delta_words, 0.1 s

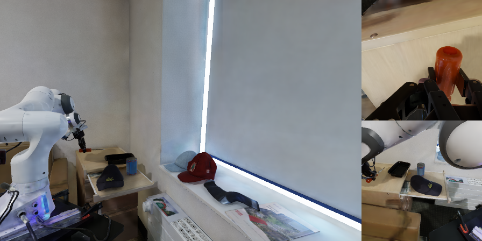R -735 451 1505, 22 96 18, -36 -9 93, 29. Camera 546, 0 13 99, 100 -3 0

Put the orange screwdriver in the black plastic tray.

R down 1 away 4 tipaway 0 close 29
